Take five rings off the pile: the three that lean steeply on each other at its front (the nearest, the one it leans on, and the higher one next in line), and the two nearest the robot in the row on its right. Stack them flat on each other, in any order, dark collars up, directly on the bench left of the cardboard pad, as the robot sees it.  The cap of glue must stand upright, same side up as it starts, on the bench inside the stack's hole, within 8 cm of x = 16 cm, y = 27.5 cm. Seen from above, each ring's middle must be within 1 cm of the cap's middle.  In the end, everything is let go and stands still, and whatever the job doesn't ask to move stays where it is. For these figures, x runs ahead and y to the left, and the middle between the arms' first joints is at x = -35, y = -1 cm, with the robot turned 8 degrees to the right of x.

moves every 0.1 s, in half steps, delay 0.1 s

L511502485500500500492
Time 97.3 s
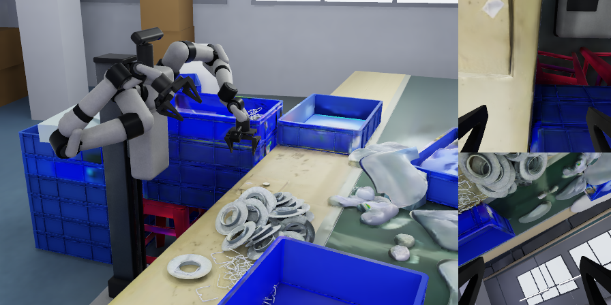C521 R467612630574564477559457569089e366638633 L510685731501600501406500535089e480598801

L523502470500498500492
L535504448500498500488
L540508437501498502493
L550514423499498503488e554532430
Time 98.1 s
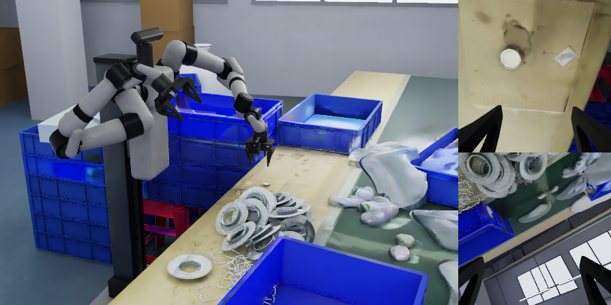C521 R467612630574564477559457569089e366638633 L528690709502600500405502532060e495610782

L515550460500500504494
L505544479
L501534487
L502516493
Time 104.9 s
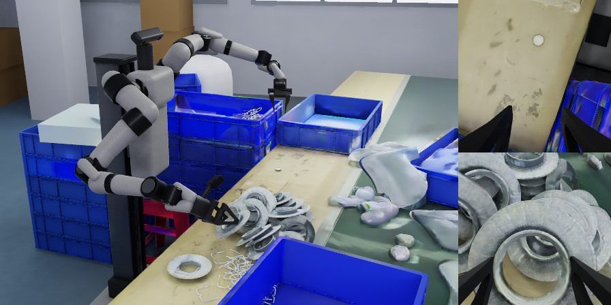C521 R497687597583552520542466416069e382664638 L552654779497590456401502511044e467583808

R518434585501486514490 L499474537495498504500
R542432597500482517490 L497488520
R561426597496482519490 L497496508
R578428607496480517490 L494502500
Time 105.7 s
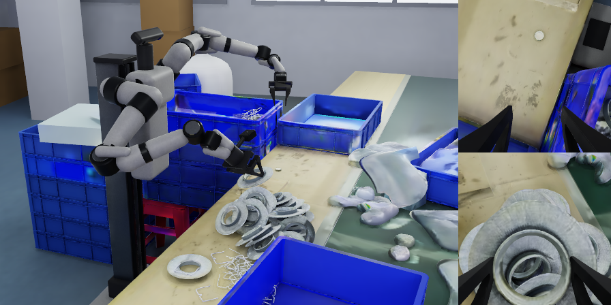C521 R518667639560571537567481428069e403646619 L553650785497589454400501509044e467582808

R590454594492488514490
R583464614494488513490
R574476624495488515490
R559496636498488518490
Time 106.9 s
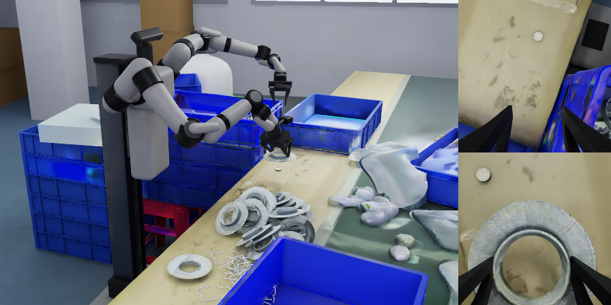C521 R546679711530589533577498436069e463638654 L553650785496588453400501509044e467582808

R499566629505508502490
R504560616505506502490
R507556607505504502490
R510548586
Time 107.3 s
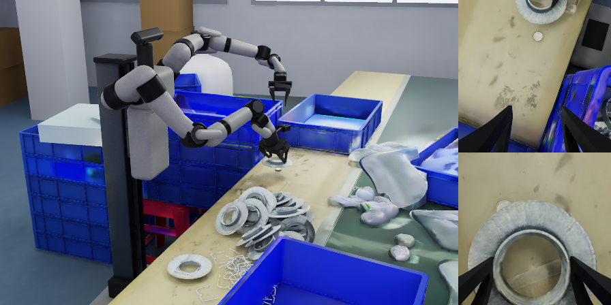C521 R547694734531590532573499432069e465646675 L553650785496588453400501509044e467582808

R510544576
R509540557
R507536540
R506526521
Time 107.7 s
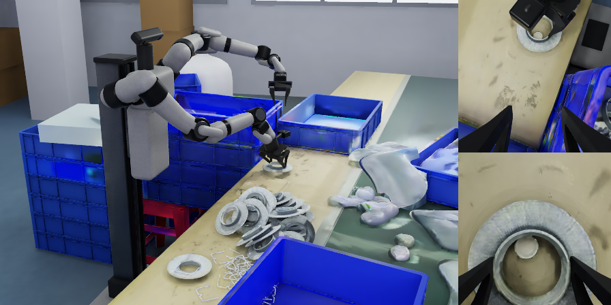C521 R549704746531590532574499432069e466644688 L553650785496588453400501509044e467582808

R501522513
R500510506e505490502
R499504503e504490500
hold
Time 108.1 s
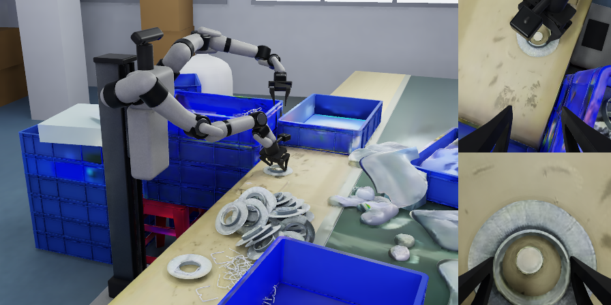C521 R550708748531589532573499432069e467643690 L553650785496588453400501509044e467582808

hold
hold
hold
hold
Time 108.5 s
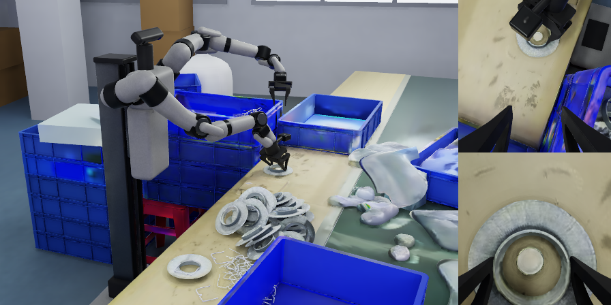C521 R550707748531589533573500432069e467642690 L553650785496588453400501509044e467582808

hold
hold
R502500506
R502500512
R502500512
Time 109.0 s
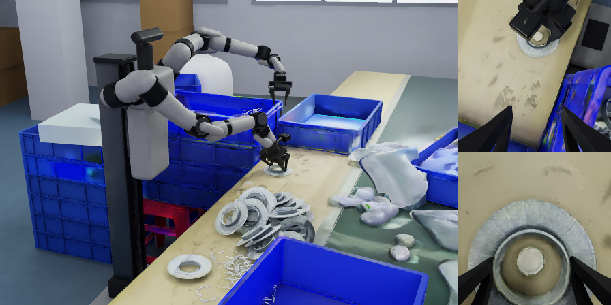C521 R550708749530590532573500432069e468642690 L553650785496588453400501509044e467582808

R502498506
hold
hold
hold
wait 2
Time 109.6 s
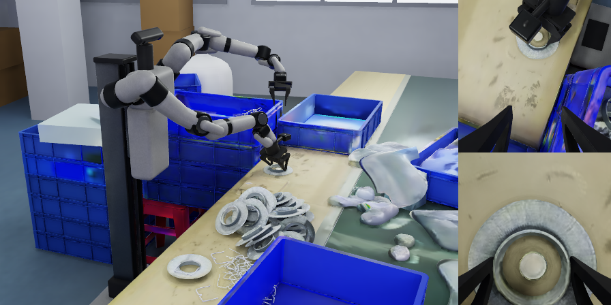C521 R550708750530590533573500432069e468640691 L553650785496588453400501509044e467582808

hold
hold
R498500501500502500521
R498500501500502500521
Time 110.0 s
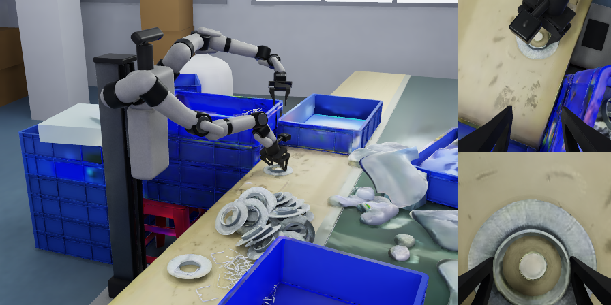C521 R550708750531589533573500432072e468641692 L553650785496588453400501509044e467582808

R500498500500500500515
R500494500
R499480496
R495468493
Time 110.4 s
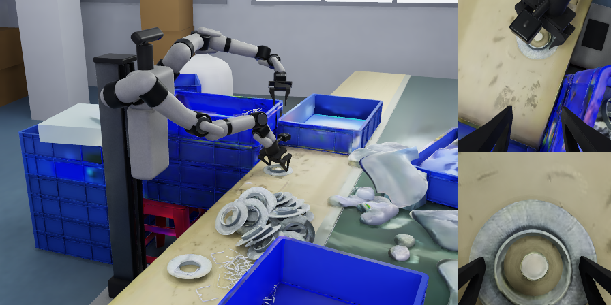C521 R550707750531589533573500431088e468641691 L553650785496588453400501509044e467582808

R486460475
R475462458
R464464430501500497500
R454466415504500494500
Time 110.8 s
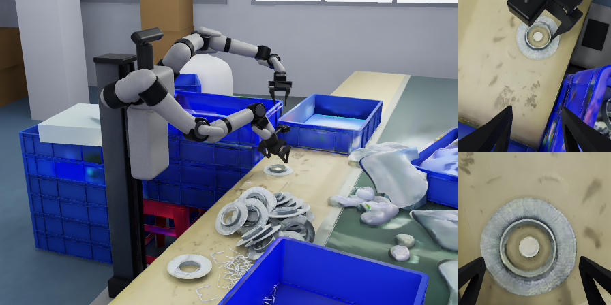C521 R548696745533588534572499431088e465646683 L553650785496588453400501509044e467582808

R442478394505500492500
R434482380507498491500
R429486373507498491500e419530364
R428492369507502491500
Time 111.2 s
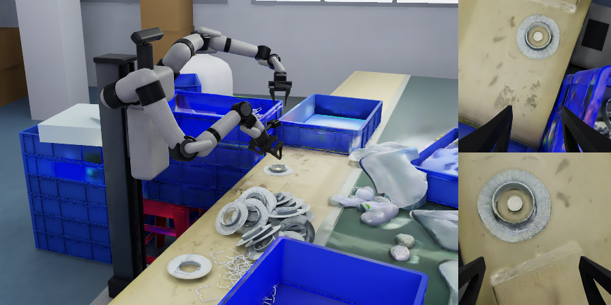C521 R538686726541582540573496432088e454655661 L553650785496588453400501509044e467582808

R433492365508502486500
R431492370509500486500
R425500373509500490500
R423500378509498490500
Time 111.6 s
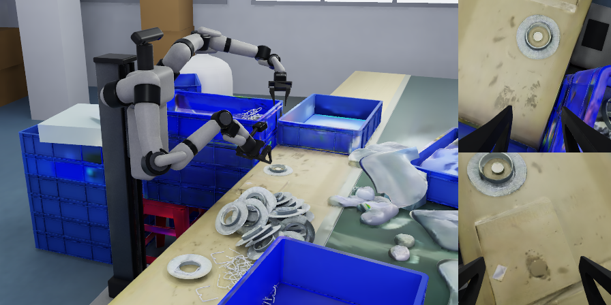C521 R526681699552573544571492430088e432656637 L553650785496588453400501509044e467582808

R421500378509498490500e354452411
R417506380510498492500e363382394
R419508379509500490500
R423504367506500489500
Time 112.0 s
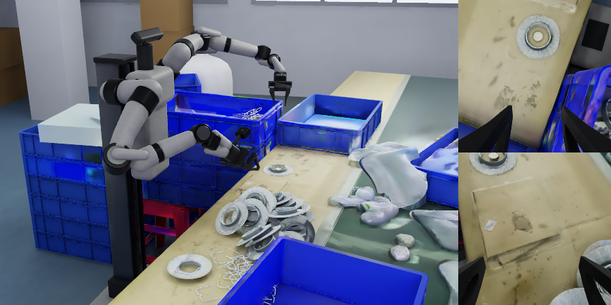C521 R513677675559562551571491430088e406642619 L553650785496588453400501509044e467582808

R421504361506500489500e446258454
R414512366508500493500e494254485
R416510344507504491500e516300509
R422504337506504487500e522372517
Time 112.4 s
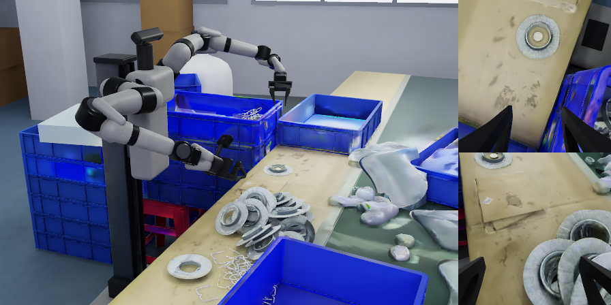C521 R500674652565550557570488430088e396606610 L553650785496588453400501509044e467582808

R427526355504502494500
R443526381509500490500
R470544406508502493500
R491566433507502497500
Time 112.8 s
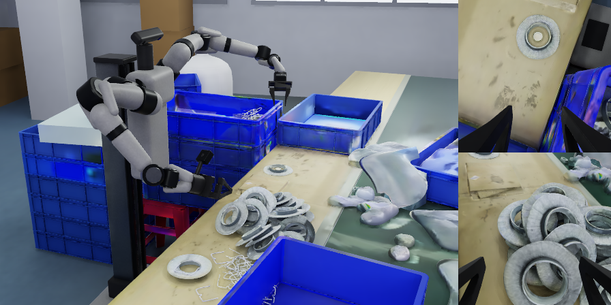C521 R488678623570543558568484429088e397597611 L553650785496588453400501509044e467582808

R512558480507500497500
R517552500
R517536515
R513528510
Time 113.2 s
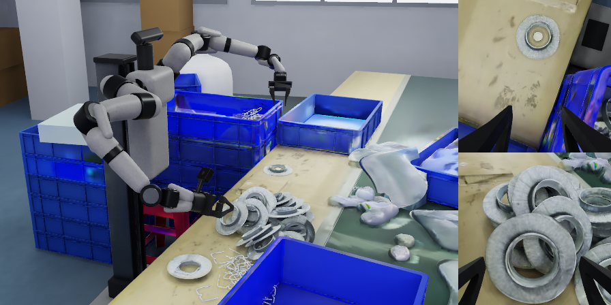C521 R491688618571539558568485428088e394612610 L553650785496588453400501509044e467582808

R507522508
R505516507
R499510503
R496506500
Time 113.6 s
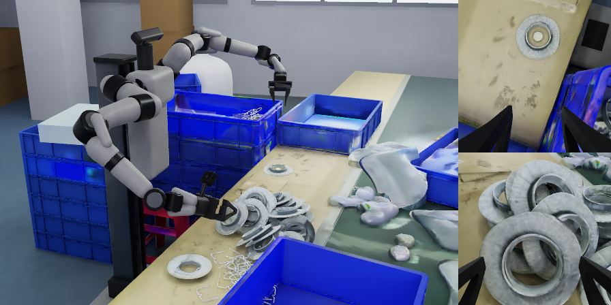C521 R493691620571539558567485428088e392619611 L553650785496588453400501509044e467582808

R497504499
R497504499
R497504499
R496506500
R497504499
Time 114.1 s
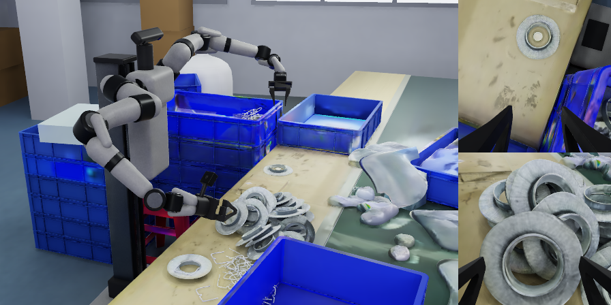C521 R493691620571539559568485428088e392619611 L553650785496588453400501509044e467582808

hold
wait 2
R506510504
R509520507
R513524512503500501500
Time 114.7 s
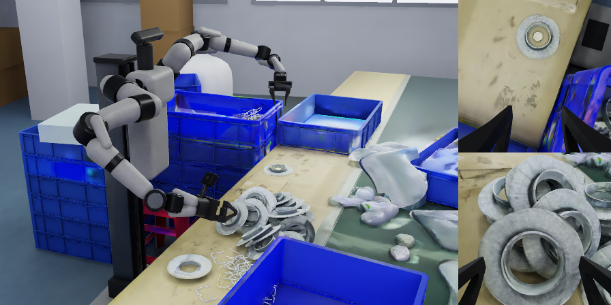C521 R493693620571540559568485428088e392621611 L553650785496588453400501509044e467582808

R513524512
R512514508
R511508506
R508504503
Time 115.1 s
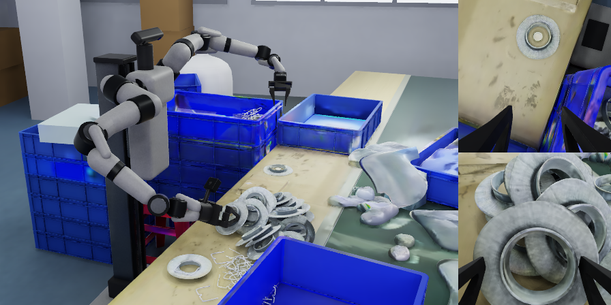C521 R495697622570540559568487428088e391628613 L553650785496588453400501509044e467582808

R506500500
R504496499499498498468
R504496499499498498468
R504496499499500498482
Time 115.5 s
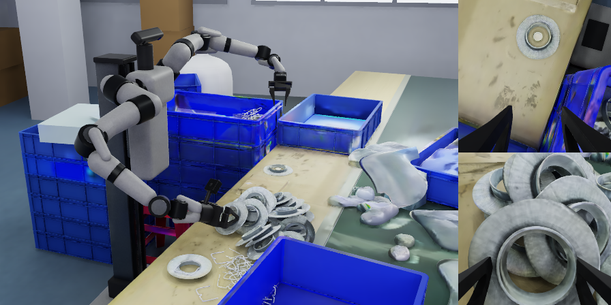C521 R496698622570539559568487428073e391630613 L553650785496588453400501509044e467582808

R502496499500500500488
R497486497500500500488
R492476495499500498488
R483462500
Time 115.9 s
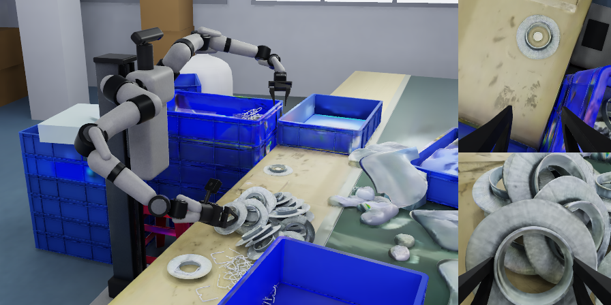C521 R495697621570540559569486429070e391628613 L553650785496588453400501509044e467582808

R476456511
R477452530500500504490
R482446543
R501436564496500506490
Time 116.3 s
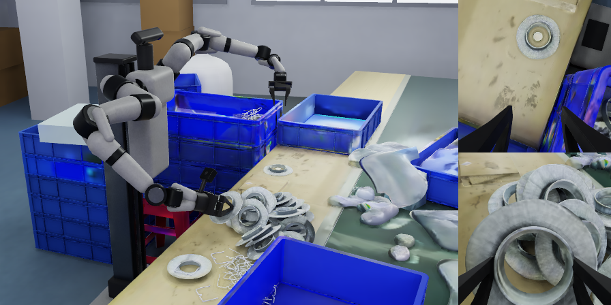C521 R491689626569541560569487429070e394612610 L553650785496588453400501509044e467582808

R522432573491502510490
R542442593488500513490
R552456602489502515490
R563466613490502513490
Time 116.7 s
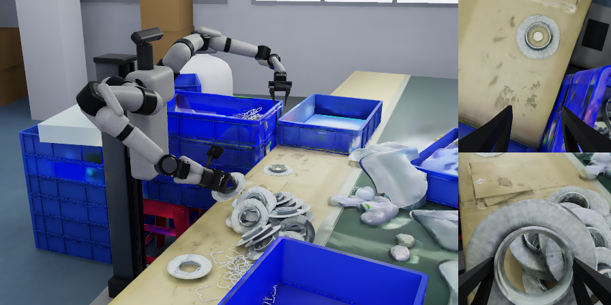C521 R496678643565551556570488430070e397600611 L553650785496588453400501509044e467582808

R566474620492500512490e484678498
R566486627496502512490
R572488642497500514490e587684537
R589468657493496509490e640646551
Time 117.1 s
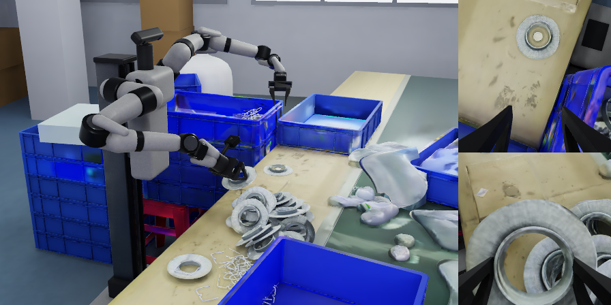C521 R505679663558564550570493429070e399624612 L553650785496588453400501509044e467582808

R596466654490496506490e669606565
R590482643488498507490e670574580
R581488636490498508490
R574498626491498510490
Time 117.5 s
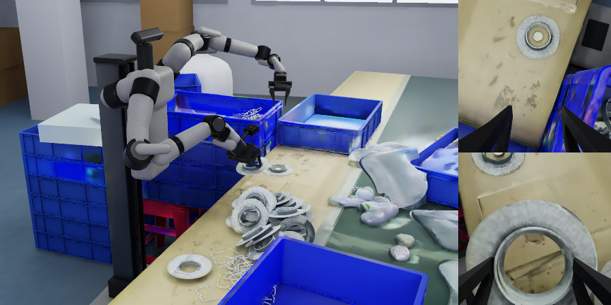C521 R520679691549574546572496430070e427645625 L553650785496588453400501509044e467582808

R568508630490498513490
R564514632490498513490
R564514632491498510490
R559520625489498511490
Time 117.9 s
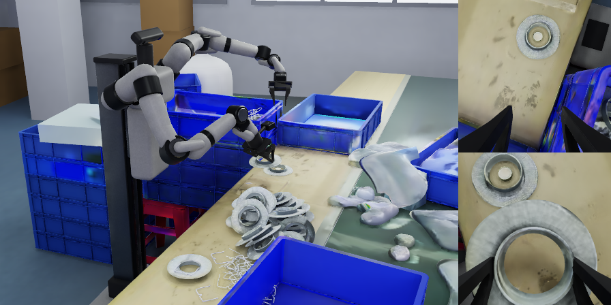C521 R534685716540582540572498431070e452648648 L553650785496588453400501509044e467582808

R555524620490498513490
R548526608491498510490
R543526599494498507490
R533530586
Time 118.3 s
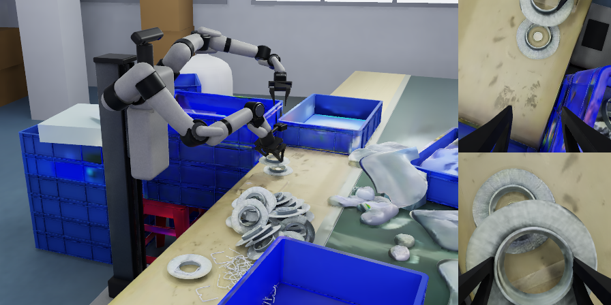C521 R545693736532589532571499430070e466642671 L553650785496588453400501509044e467582808

R526530573
R516532554
R509534539e508470548
R503528525e506478532
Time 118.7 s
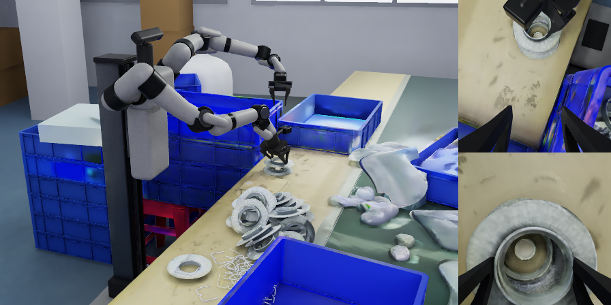C521 R550700747532589532572499431070e471635685 L553650785496588453400501509044e467582808

R501520513
R502502512
R502496510
R500498506
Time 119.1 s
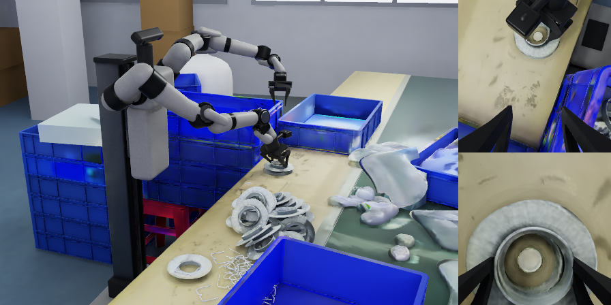C521 R550704749531589532572499431070e471632689 L553650785496588453400501509044e467582808

R500500506
R500500506
R500498506
R500498504
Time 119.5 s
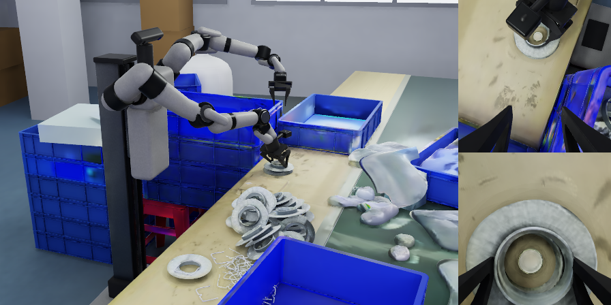C521 R550704749531589532572499431070e471632689 L553650785496588453400501509044e467582808

hold
hold
hold
R500500500501500502521
R500500500501500502521
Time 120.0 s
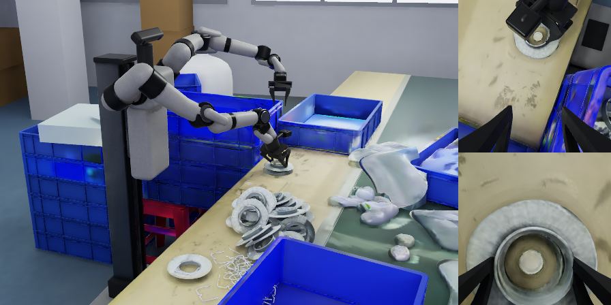C521 R550704750531589532572500431072e471632689 L553650785496588453400501509044e467582808

R500498500500500500515
R501496497
R499484492
R498472488
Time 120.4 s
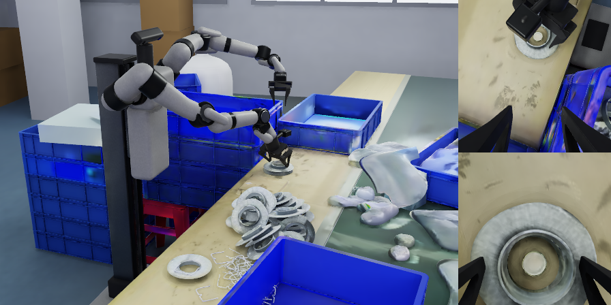C521 R550703750531589534573501431089e471632689 L553650785496588453400501509044e467582808

R490464468
R483462451
R475468424492502497500
R466474406490502495500
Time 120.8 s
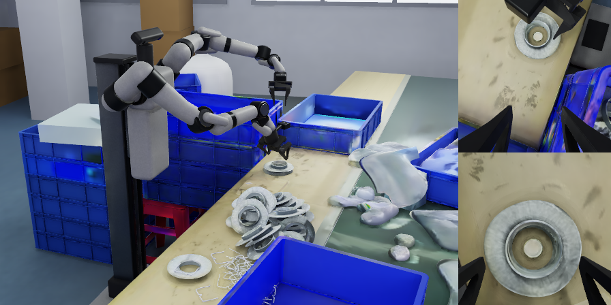C521 R548693746532588535573501432089e470635680 L553650785496588453400501509044e467582808

R456480386489502494500
R453482372487502490500
R449488363487504488500
R448492359485504489500
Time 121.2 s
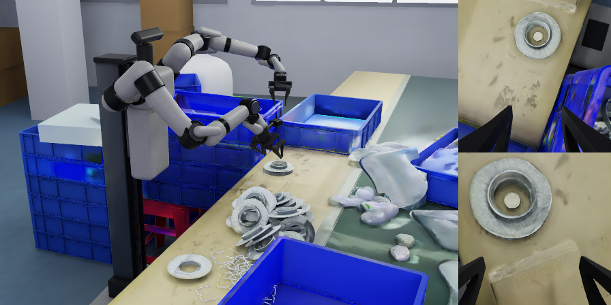C521 R539686726539587530573491432089e463642659 L553650785496588453400501509044e467582808

R446492360487504488500
R447494358487504488500
R449496357487504488500
R450496359487502488500
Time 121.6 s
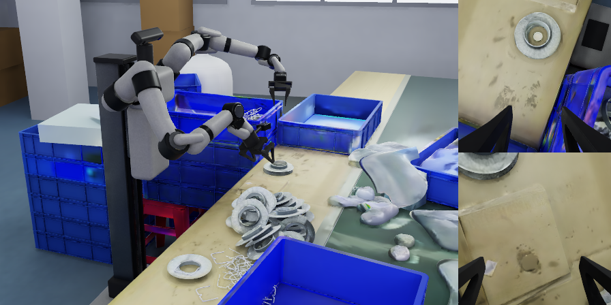C521 R529683700548585523571478433089e448641637 L553650785496588453400501509044e467582808

R450492361489502487500
R450492359487502488500
R451496356487504488500
R451496356487504488500
